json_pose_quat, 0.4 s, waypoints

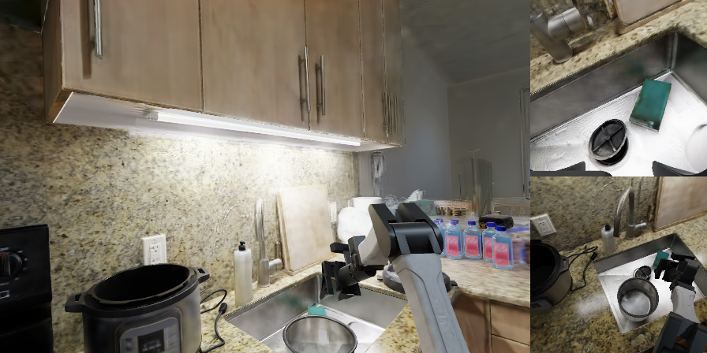R 420 -351 170, 82 -19 -54, -37 -89 -26, 74. Camera -46 402 576, 71 -71 1, -71 -71 -4
{"arm": {"position": [0.420, -0.351, 0.170], "rotation": [0.020, -0.845, 0.231, -0.481], "gripper": 0.074}}

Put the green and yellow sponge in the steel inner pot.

{"arm": {"position": [0.517, -0.426, 0.093], "rotation": [-0.151, -0.827, 0.349, -0.414]}}
